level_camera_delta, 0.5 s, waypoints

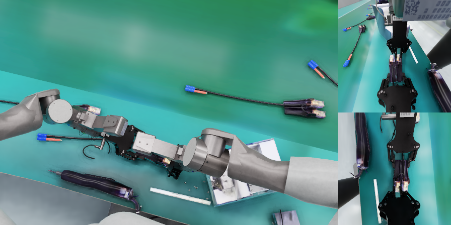R 5 1037 174, -29 95 10, 33 0 94, 14. L -76 1044 218, 79 54 -28, -33 0 -94, 45. Camera 1061, 0 95 30, 100 0 0

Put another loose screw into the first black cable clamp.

R517450498501500500522 L489473505500499500526
